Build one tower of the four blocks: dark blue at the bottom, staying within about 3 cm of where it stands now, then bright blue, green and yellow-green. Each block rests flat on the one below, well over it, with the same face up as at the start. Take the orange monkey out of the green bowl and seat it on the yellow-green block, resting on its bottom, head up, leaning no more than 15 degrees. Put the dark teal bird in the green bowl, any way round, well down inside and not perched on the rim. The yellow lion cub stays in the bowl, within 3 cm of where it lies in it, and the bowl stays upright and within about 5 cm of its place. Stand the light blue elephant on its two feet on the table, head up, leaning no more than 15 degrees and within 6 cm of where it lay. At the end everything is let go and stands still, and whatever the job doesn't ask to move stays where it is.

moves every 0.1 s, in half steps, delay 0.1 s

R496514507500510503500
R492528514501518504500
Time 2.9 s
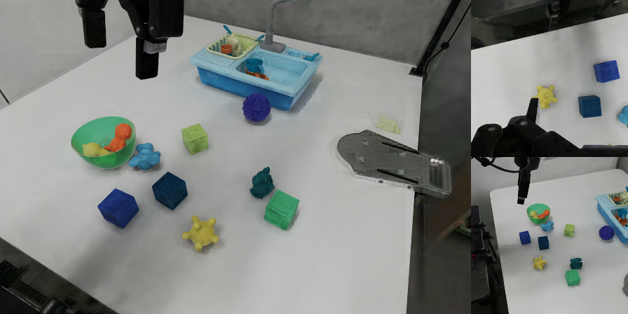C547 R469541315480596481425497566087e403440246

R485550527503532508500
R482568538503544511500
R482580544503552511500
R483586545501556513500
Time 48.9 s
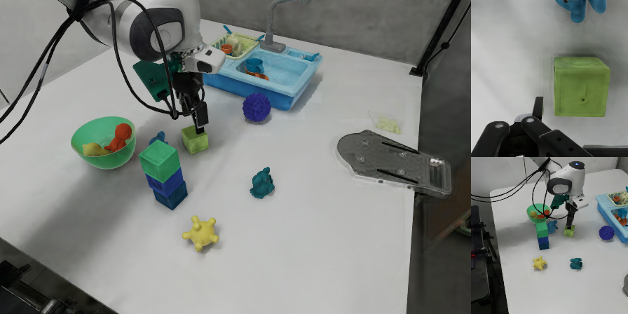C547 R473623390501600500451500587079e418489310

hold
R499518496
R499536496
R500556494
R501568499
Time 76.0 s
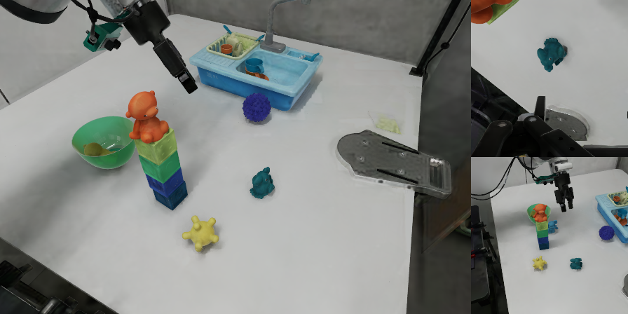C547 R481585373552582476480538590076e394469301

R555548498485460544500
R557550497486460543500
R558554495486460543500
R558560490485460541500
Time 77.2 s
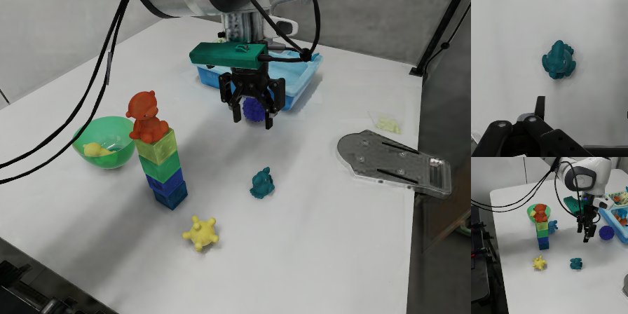C547 R512602363508596475417520551076e433485300

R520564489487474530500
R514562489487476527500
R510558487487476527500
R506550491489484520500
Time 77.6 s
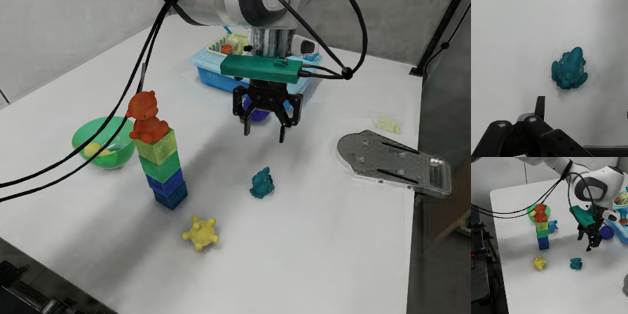C547 R517608359497595470407509537076e441497300

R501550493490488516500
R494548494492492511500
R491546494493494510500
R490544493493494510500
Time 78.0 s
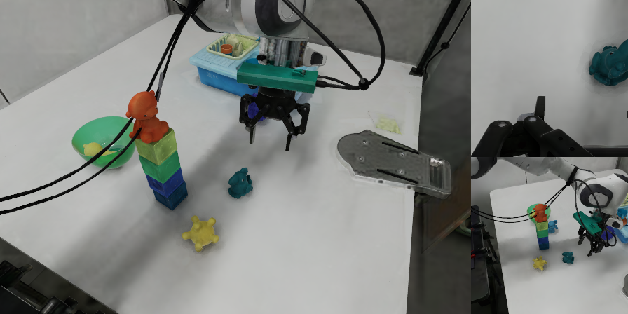C547 R520612357493594467405504532076e445505299

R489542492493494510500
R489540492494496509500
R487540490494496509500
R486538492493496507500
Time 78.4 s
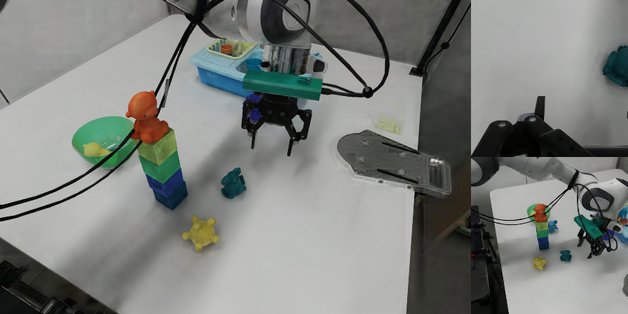C547 R521615356492594466404502529076e446509299

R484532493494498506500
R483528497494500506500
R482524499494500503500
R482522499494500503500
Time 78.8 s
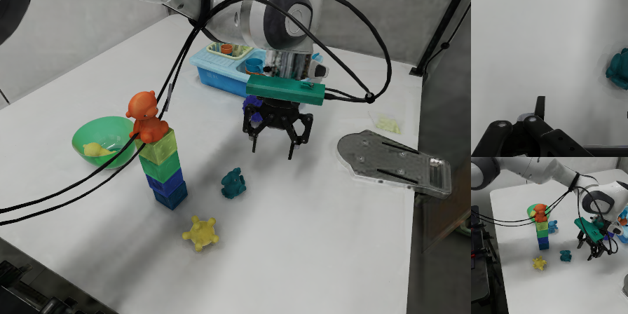C547 R521617355491594466404501528076e447511299

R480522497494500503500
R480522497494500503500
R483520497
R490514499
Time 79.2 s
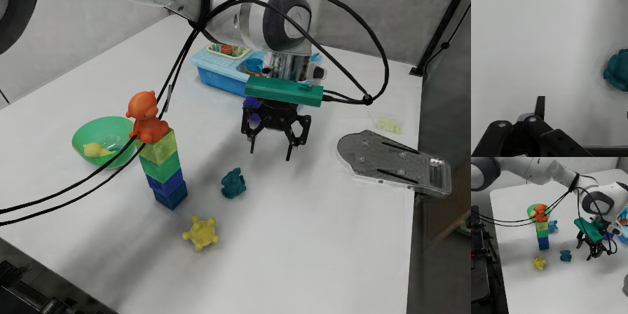C547 R519618355489593465404500528076e447512299

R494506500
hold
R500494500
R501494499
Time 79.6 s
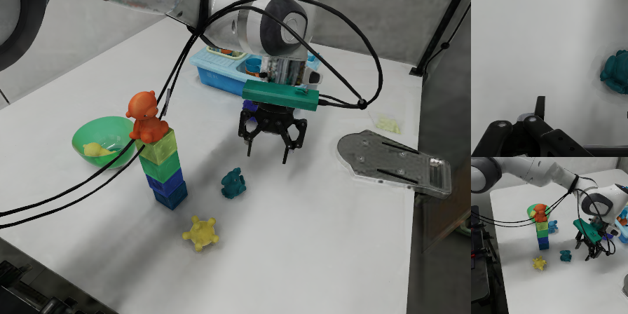C547 R518620356489593464404499527076e447514300

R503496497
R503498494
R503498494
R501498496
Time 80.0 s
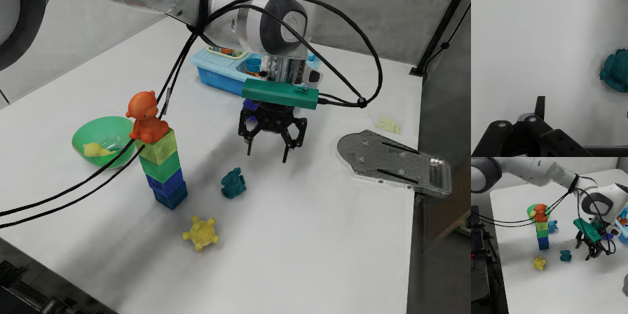C547 R519619356489593464404500528076e447514300

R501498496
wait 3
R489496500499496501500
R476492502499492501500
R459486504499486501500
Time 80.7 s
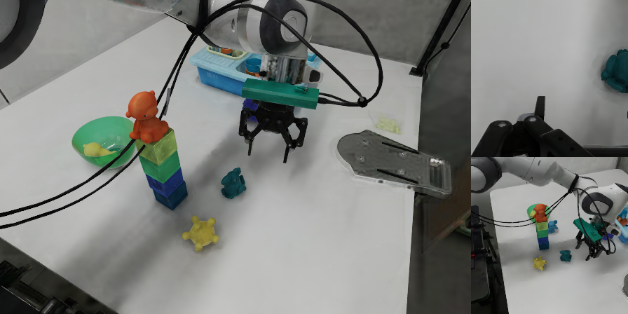C547 R519619356490593464404500528076e446513300

R445482505500480500500
R442480505503478500500
R442482502503478500500
R449484495503480503500
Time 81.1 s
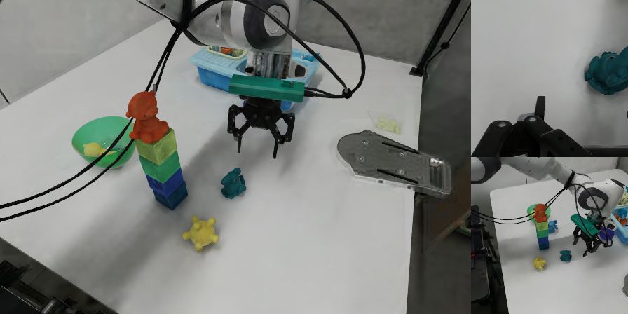C547 R511618358493592462402501521076e442507302

R460488492503482503500
R470496490504484501500
R476502490504488501500
R477506492504490501500
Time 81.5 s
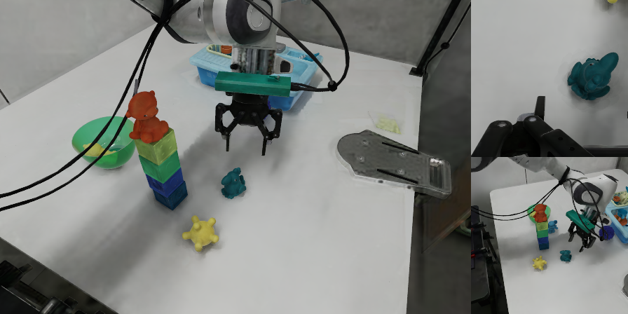C547 R506617357495592461401501516076e439500303

R479508493506490503500
R480508497507490501500
R482506499507490501500
R484502502506490500500
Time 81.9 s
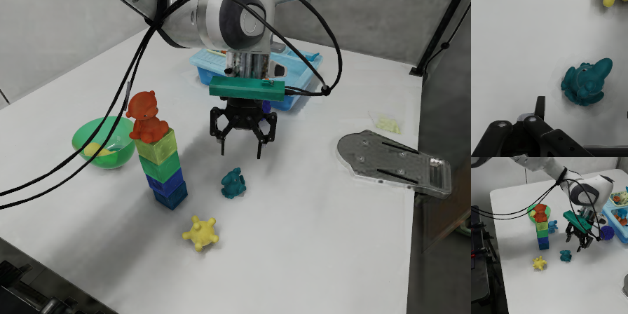C547 R504619356495592461401501515076e438498303

R489498503506492500500
R493498504506492500500
R496496504507494501500
R497498503507494501500
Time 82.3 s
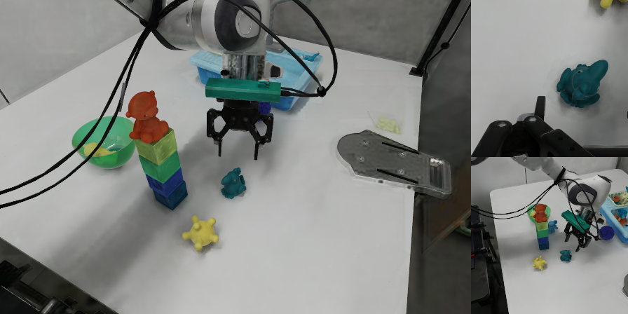C547 R502619356495592460401501514076e438497303

R499498504507494501500
R497498503504494501500
hold
hold
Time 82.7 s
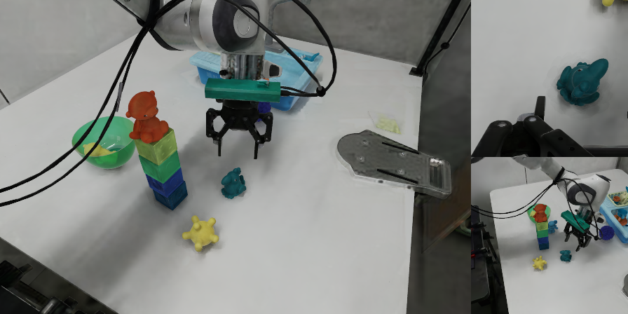C547 R502619356496592462401501511076e437496302

hold
hold
R503502500
hold
